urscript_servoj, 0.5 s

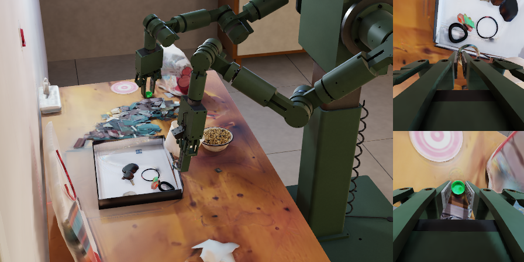R joints 159 -103 52 27 12 -102 -86, 571 -396 23, 1 -36 -93, -93 -34 12, 28. L joints -132 -113 114 -70 1 109 -44, 559 200 74, 14 -5 -99, 20 -98 8, 8. Camera 867 1697 1106, -19 -84 -51, -97 23 0
servoj([2.7837, -1.7893, 0.9107, 0.4703, 0.2063, -1.7783, -1.5046]) # right
rq_move(170) # right
servoj([-2.3068, -1.9699, 1.9822, -1.2290, 0.0244, 1.9021, -0.7604]) # left
rq_move(231) # left

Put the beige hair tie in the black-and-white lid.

rq_move(193) # right
servoj([-2.4017, -2.0436, 2.0382, -0.9196, -0.0001, 1.5868, -0.7419]) # left
rq_move(255) # left
